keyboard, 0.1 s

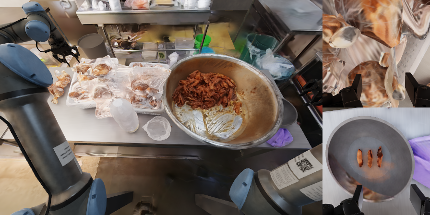R 777 603 397, -1 100 0, -13 0 -99, 61. L -586 566 682, 1 100 -1, -84 0 -55, 56. Camera 825, -1 86 51, 100 2 0

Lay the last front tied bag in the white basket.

L> d2 r24 s5 z6
